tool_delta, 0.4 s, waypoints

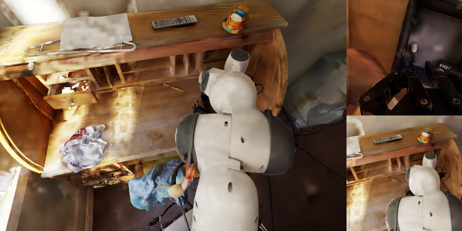R 291 756 556, 11 98 16, -88 17 -45, 25. Camera 1026, 0 87 49, 100 0 0

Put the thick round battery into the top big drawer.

R501501572500499497501
